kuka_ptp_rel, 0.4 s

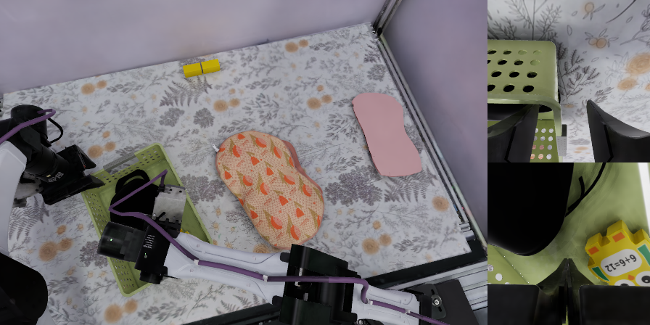R joints 63 142 121 -51 18 83, 265 174 26, 40 12 -91, -33 -91 -26, 0. L joints 3 131 114 -74 1 -104, 451 291 71, -1 -1 -100, 96 29 -2, 47. Camera 149 -3 772, 33 -8 -94, -24 -97 0

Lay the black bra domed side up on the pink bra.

R: PTP_REL {A1 -0.01, A2 -0.16, A3 -0.28, A4 0.28, A5 0.01, A6 0.38}
L: GRIP(47.5)
